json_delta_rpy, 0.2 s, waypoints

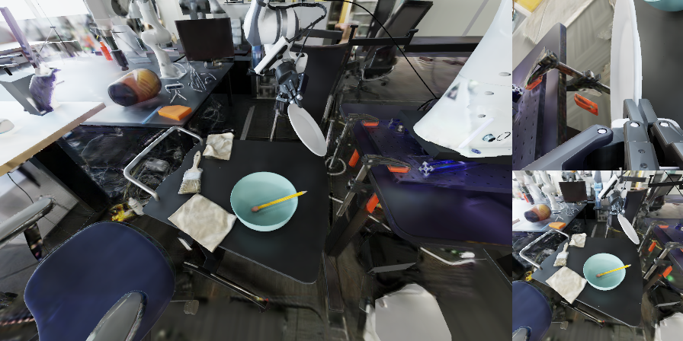R 378 -124 173, -33 86 -39, 68 -7 -73, 4. Camera 430 471 437, 11 -71 -70, -99 -14 -2

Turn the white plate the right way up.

{"arm": {"position": {"x": 4.7, "y": 2.7, "z": -3.7}, "rotation": {"roll": -16.4, "pitch": 26.4, "yaw": -18.4}, "grip": 0.00}}
